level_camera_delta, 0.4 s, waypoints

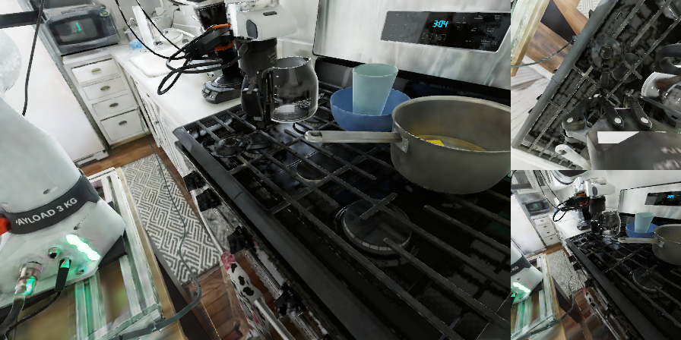R -14 246 487, -2 100 1, 30 0 95, 37. Camera 356, -8 61 79, 99 13 0

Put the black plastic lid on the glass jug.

R487562498499503498501
